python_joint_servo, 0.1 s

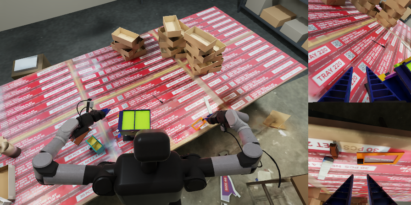R joints 14 -101 -11 -93 54 -51 -138, 401 -429 59, 41 29 -87, -59 81 0, 30. L joints 39 108 32 -112 -2 -19 -33, 467 269 165, 71 -58 -40, -43 -80 41, 30. Camera -200 -37 1220, 55 -1 -83, -6 -100 -3
right.servo_j([0.248, -1.763, -0.185, -1.626, 0.936, -0.882, -2.408])
right.gripper.move(0.030)
left.servo_j([0.686, 1.883, 0.559, -1.956, -0.041, -0.334, -0.570])
left.gripper.move(0.030)

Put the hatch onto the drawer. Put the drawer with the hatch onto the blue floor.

left.servo_j([0.579, 1.781, 0.488, -1.862, -0.231, -0.570, -0.654])
